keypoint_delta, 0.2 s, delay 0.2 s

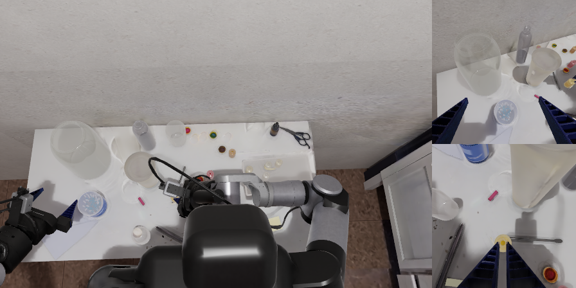R -135 1161 223, -63 76 14, 23 0 97, 11. L -435 973 188, 27 56 78, 95 -2 -32, 103. Camera 1254, 0 94 33, 100 0 0

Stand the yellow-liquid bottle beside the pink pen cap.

R455507494503501511498501489
